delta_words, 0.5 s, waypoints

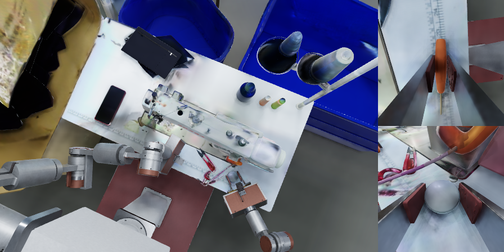R 186 1125 -71, -29 60 75, 93 0 37, 45. L -56 1127 7, 21 97 -13, -51 0 -86, 16. Camera 1141, 0 99 13, 100 0 0

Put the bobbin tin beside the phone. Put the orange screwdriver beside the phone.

R left 1 up 19 near 7 tipnear 1 tipleft 1 close 12 L left 10 up 15 away 3 tipaway 1 ccw 1 tipleft 1 close 5
